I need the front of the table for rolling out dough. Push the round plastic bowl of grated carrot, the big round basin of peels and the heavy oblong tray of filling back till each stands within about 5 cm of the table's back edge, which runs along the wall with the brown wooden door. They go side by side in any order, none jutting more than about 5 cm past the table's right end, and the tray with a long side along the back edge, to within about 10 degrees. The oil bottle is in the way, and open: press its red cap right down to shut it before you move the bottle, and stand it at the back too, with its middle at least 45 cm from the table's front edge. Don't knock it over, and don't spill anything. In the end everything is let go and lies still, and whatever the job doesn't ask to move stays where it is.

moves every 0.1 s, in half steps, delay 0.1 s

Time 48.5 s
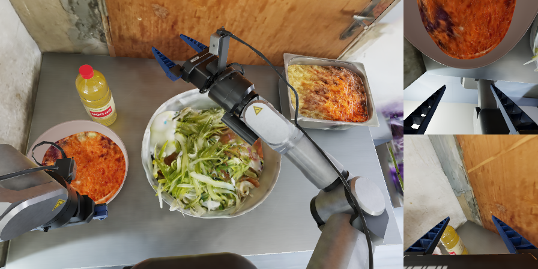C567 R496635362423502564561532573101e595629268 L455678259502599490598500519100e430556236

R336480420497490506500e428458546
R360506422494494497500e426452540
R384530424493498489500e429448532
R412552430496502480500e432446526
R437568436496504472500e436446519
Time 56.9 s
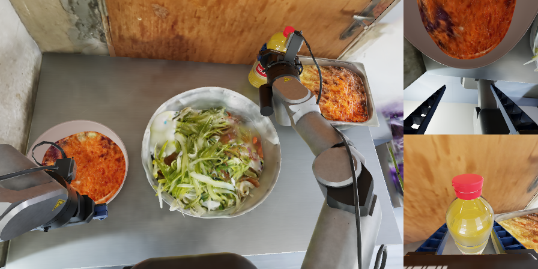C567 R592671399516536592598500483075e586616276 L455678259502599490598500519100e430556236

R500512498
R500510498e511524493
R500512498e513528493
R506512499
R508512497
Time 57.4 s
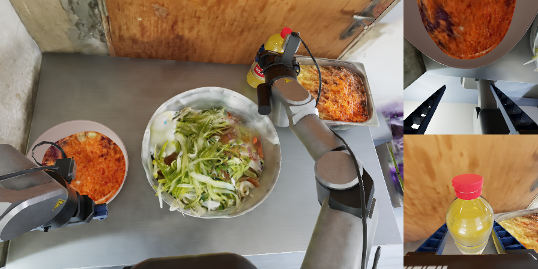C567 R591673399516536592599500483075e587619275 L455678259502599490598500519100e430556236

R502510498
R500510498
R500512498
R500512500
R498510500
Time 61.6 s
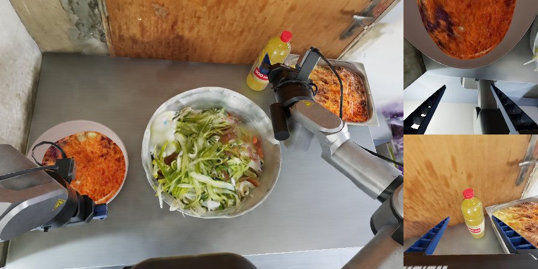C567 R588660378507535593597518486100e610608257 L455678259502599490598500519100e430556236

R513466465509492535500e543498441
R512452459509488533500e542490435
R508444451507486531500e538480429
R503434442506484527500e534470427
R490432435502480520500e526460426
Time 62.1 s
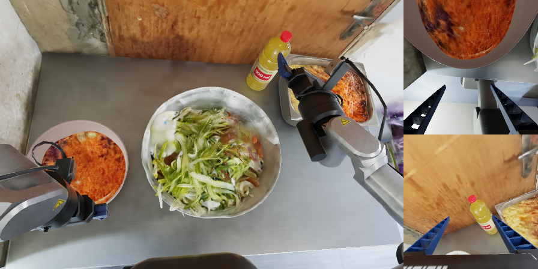C567 R589647368488527595588548498100e620605242 L455678259502599490598500519100e430556236

R474434426497476514500e516448429
R455446418491472507500e506438434
R437462410486468501500e495430441
R420482403479466492500e484422452
R409506396469466485500e471412467
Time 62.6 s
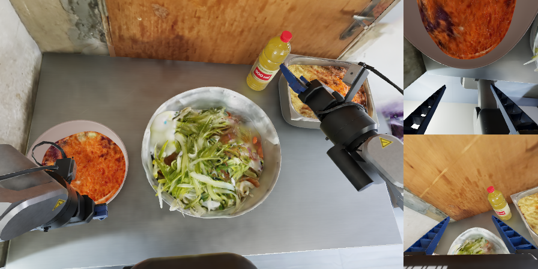C567 R579634348463531587581557514100e622591226 L455678259502599490598500519100e430556236

R389546372454460478500e455400482
R386586352442458469500e446404499
R414600352443464463500e443418513
R438604354443470461500e440430525
R457606348441472459500e435440537
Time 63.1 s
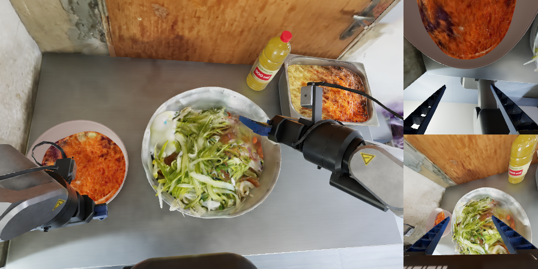C567 R554651311454575547588544518100e610569225 L455678259502599490598500519100e430556236

R479604344443474457500e434450545
R499594347446478455500e436460549
R514578357450480456500e437472553
R523562370457480458500e441480551
R530546386463482461500e448488548
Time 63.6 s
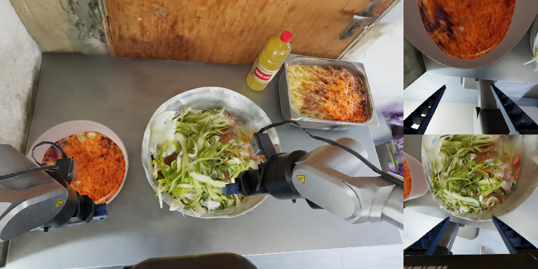C567 R554671277480598503596519520100e596559235 L455678259502599490598500519100e430556236

R530532404469484467500e456496542
R528522426476486474500e465500535
R523514446484490481500e474500526
R515508469491492487500e485502517
R507504487497496494500e493502509
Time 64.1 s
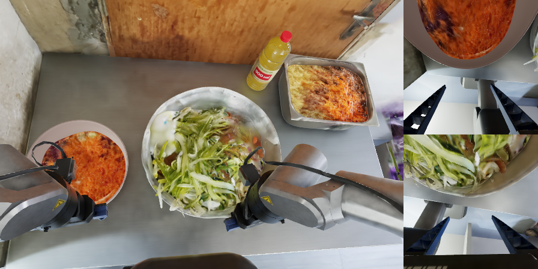C567 R560677258505598481596500529100e586558243 L455678259502599490598500519100e430556236

R503502494
hold
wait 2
R498512502
R498524504502500502500
R497528506
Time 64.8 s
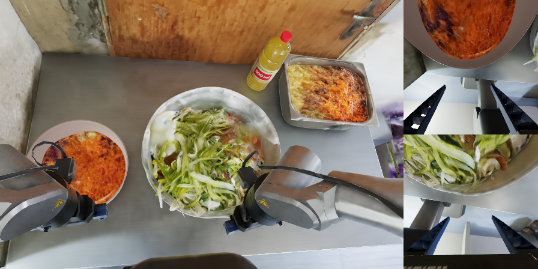C567 R560679258506598481596500529100e585558245 L455678259502599490598500519100e430556236

R500518500
R500520502502500500500
R497526508506500501500
R500528502
R500528502502502500500
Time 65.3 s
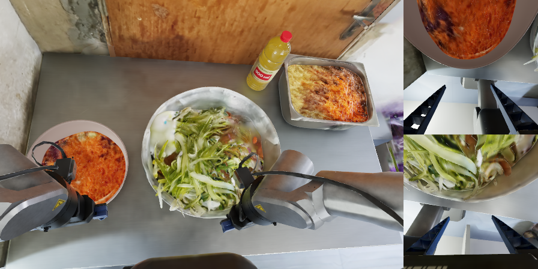C567 R560685259505599484596500529100e582560249 L455678259502599490598500519100e430556236

R498528504
R500528502502500500500e494516524
R500530504504500500500e496516524
R496528502
R496528502502500502500
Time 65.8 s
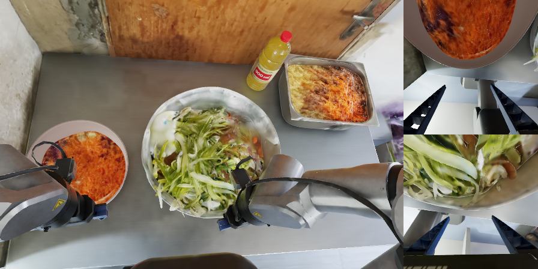C567 R559693260504599487596500529100e578563256 L455678259502599490598500519100e430556236

R497528508
R501528506502502500500
R499526506504502500500
R499518512
R496512520
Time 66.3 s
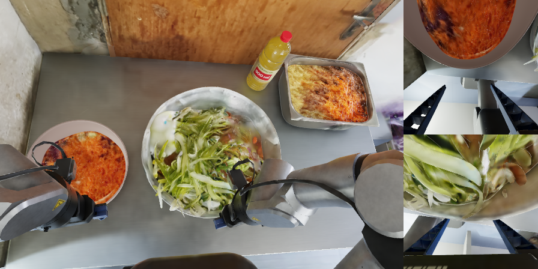C567 R558698262503599490596500528100e572565260 L455678259502599490598500519100e430556236

R491506529
R491502529
R490500523504500502500
R488500525506500503500
R489498529e516508503
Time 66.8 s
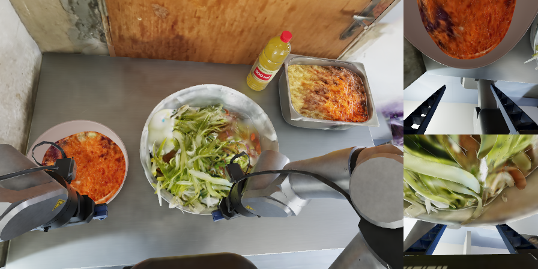C567 R557700267503599490596500528101e573568263 L455678259502599490598500519100e430556236

R489498533504498502500e522512504
R487500533506500504500
R489500533
R489500535
R490500527504500502500
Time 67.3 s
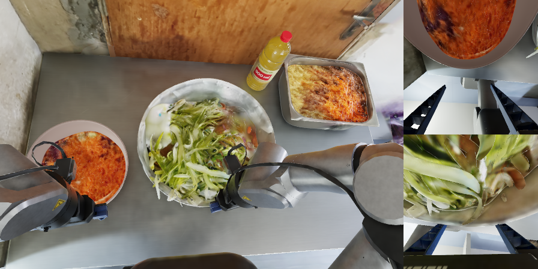C567 R555700274503600492596500529101e575570263 L455678259502599490598500519100e430556236

R490500527
R489500529504500502500
R489500537506500503500
R489500535e516514505
R492498523e518512504
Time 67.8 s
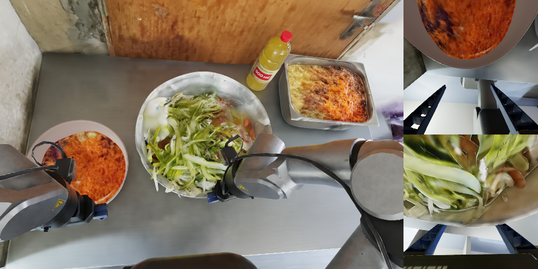C567 R553700280502600494596500529101e576572265 L455678259502599490598500519100e430556236

R490498523504502502500
R492500527
R489500535506500503500
R489500533
R489500531
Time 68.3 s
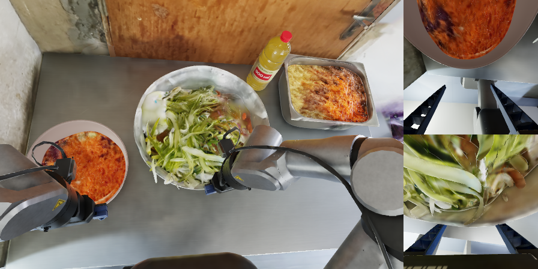C567 R551700286501600496596500528101e578574266 L455678259502599490598500519100e430556236

R489498533504500502500e511516507
R489498533506500503500e514516505
R489500533506502503500
R489500533
R491498531
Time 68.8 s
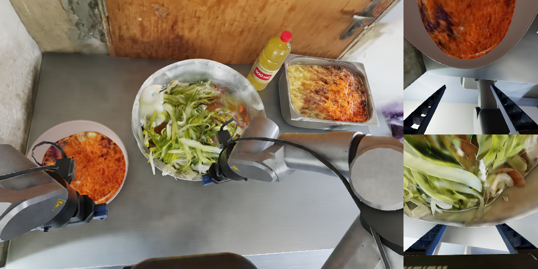C567 R549700293500600499596500528101e579578268 L455678259502599490598500519100e430556236

R489498533504500502500
R489500533506500503500
R489500533506500503500e509518507
R489500533e511520507
R490498527
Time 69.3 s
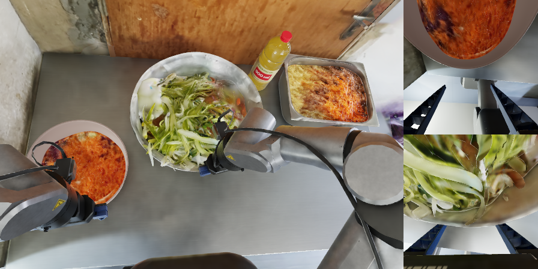C567 R547700300500600502596500529101e579580270 L455678259502599490598500519100e430556236

R494498522504500500500
R497496512
R497494508e512506499
R498480498e521496490
R497470484
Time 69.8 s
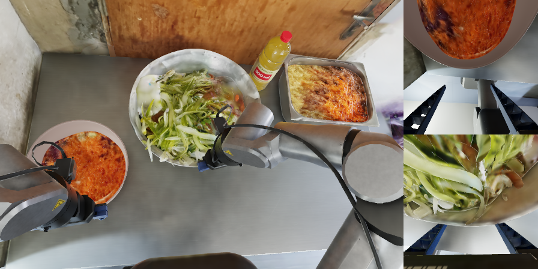C567 R546699303500600503596499529101e580581270 L455678259502599490598500519100e430556236

R501444464
R502424452
R502428456
R501440464
R502468482
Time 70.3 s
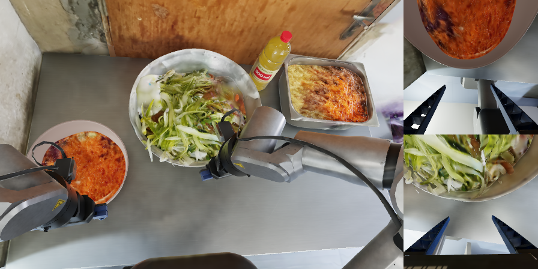C567 R546685293500600503596500529101e586574262 L455678259502599490598500519100e430556236

R500488498
hold
hold
L496518504
L493534509
L489546511
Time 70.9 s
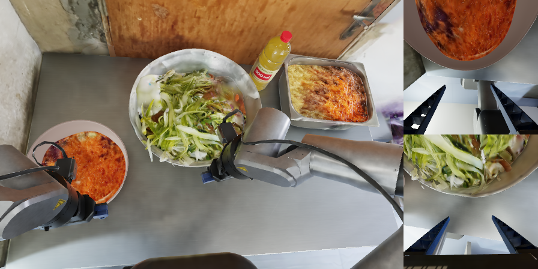C567 R546682291499600503596500529101e588572259 L454680259502600490598500519100e430557238

L489552511
L489548513498502500500
L489542515
L492524521
L494510524
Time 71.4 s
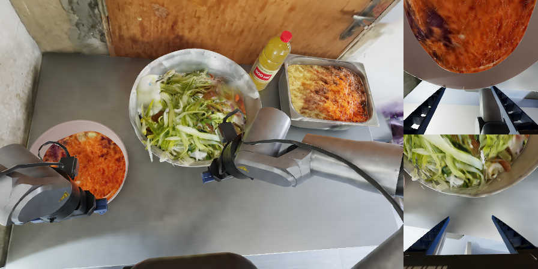C567 R546682291499600503596500529101e588572259 L452691263502599490598500519100e432563248

L495502530
L497502534504500500500
L494500546508498501500
L492500547508500501500e483512507
L491500553508500501500e479516508
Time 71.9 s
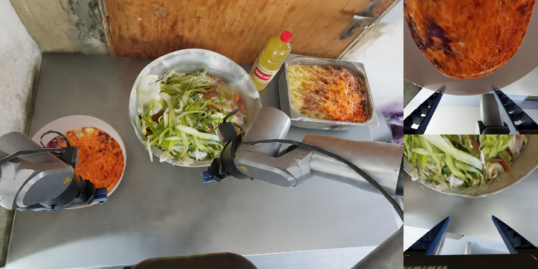C567 R546682291499600503596500529101e588572259 L450692271501600491598501518101e431565251

L493500560510500501500
L490500567510500501500
L488500569510500501500
L490500571510500501500
L488500571510500501500
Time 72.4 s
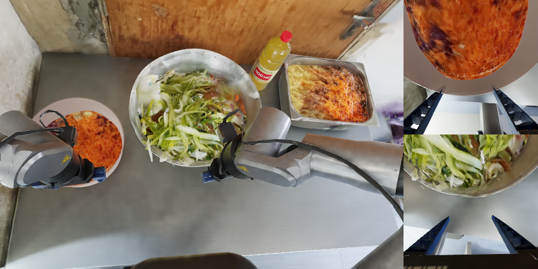C567 R546682291499600503596500529101e588572259 L448692285500600498598500518101e429569254

L490500573510500501500e485526515
L488500573510500501500e485528517
L490500575512500499500
L488498575512500501500
L488500573510500503500
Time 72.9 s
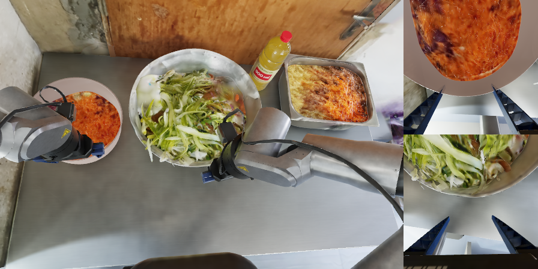C567 R546682291499600503596500529101e588572259 L444692303499600506598500518101e427575258

L490500571510500501500
L490500571510500501500e490534517
L488500573510500501500e489536517
L488500575512498501500
L486500571512500501500
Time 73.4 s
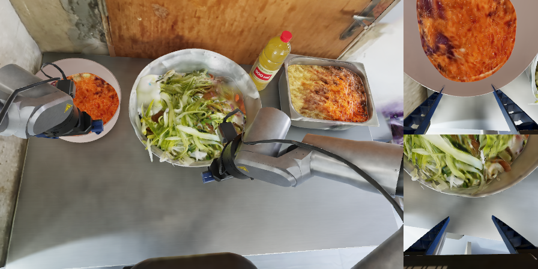C567 R546682291499600503596500529101e588572259 L441692320497599514598500518101e427582263

L492500542506500501500
L495500536504500500500
L495500540506500501500
L494498546508500501500e493530509
L497498532e489526507
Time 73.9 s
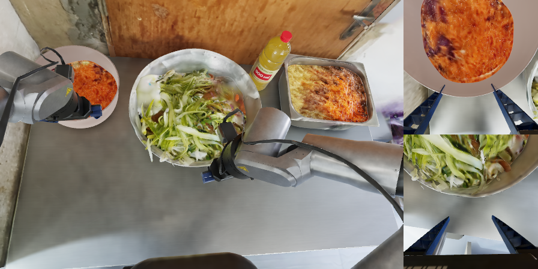C567 R546682291499600503596500529101e588572259 L439693332496598520598501518101e428588266

L498498526
L496498524504498500500
L496498522
L496498518
L497498516504500500500
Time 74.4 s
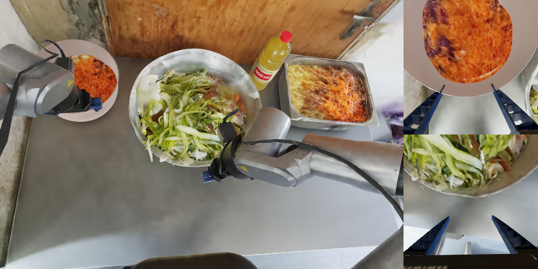C567 R546682291499600503596500529101e588572259 L438693337496598521598500518101e427593267

L499498514e488514501
L497498516e488516501
L499498516
L499498514
L499498508
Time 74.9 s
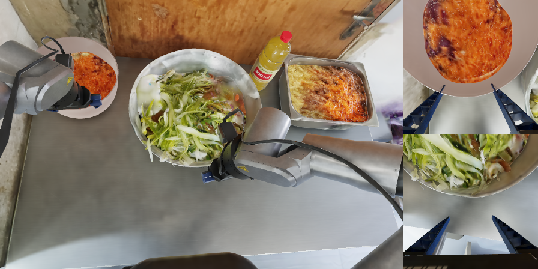C567 R546682291499600503596500529101e588572259 L438693340495597523598501518101e427595268

L500498504
L500498504
L500498504
L500498504
L500498504
L500498504
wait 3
L504488498502502500500e499486494
L509462485502504500500e501456484
L509434467502504502500e505422470
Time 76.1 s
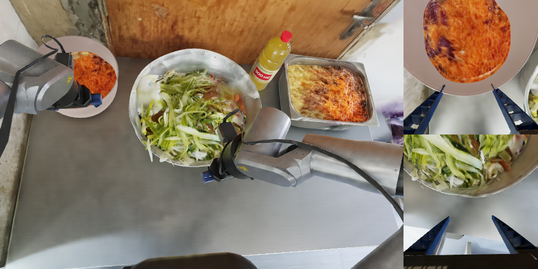C567 R546682291499600503596500529101e588572259 L438691340496597524598500517101e427593267

L501420446e506404456
L494422433498498502500e505406446
L490436435496494500500e502422448
L490462453e501452464
L494486475e499480484
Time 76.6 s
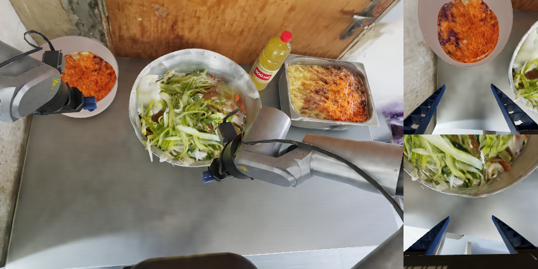C567 R546682291499600503596500529101e588572259 L439674327496597524598500518101e428574257

L497500490
L497504494
L497504494
L497504494
L497504494
L497504494
L498502496
hold
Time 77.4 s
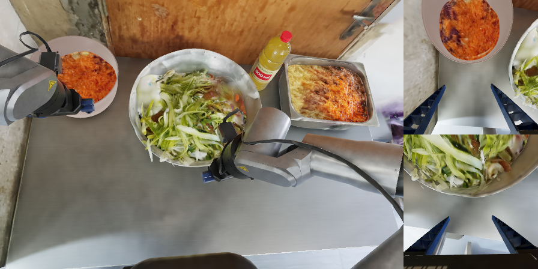C567 R546682291499600503596500529101e588572259 L439672326495597523598500518101e428572255

hold
hold
hold
hold
hold
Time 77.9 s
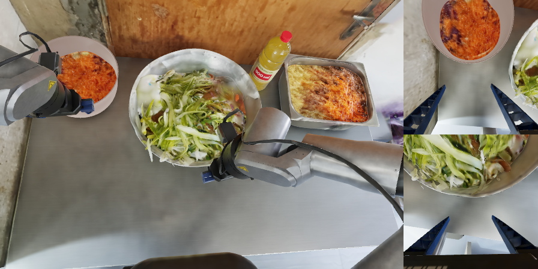C567 R546682291499600503596500529101e588572259 L439673325495597523598501518101e428572255

hold
hold
hold
hold
hold
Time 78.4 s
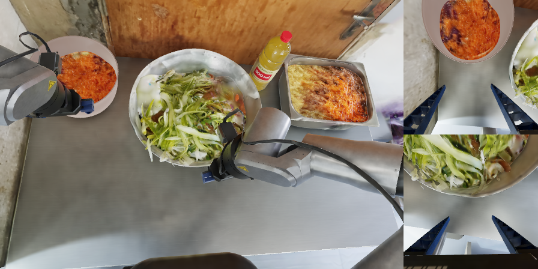C567 R546682291499600503596500529101e588572259 L439673325495597523598500518101e428572255

hold
hold
